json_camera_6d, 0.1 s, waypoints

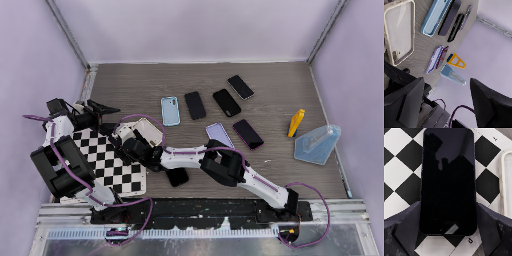R -262 87 1023, -63 -26 73, 67 -66 34, 72. L -294 -42 939, 62 -29 72, 15 -86 -48, 60. Camera 953, -2 -48 -87
{"right": {"position": [-0.262, 0.087, 1.023], "rotation": [-0.393, -0.700, -0.596, 0.667, -0.663, 0.339], "gripper": 0.072}, "left": {"position": [-0.294, -0.042, 0.939], "rotation": [-0.766, -0.410, 0.495, 0.153, -0.864, -0.479], "gripper": 0.060}}

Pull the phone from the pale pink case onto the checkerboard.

{"right": {"position": [-0.277, 0.068, 1.006], "rotation": [-0.326, -0.684, -0.653, 0.680, -0.649, 0.340], "gripper": 0.058}, "left": {"position": [-0.295, -0.042, 0.940], "rotation": [-0.761, -0.421, 0.494, 0.166, -0.862, -0.478], "gripper": 0.060}}
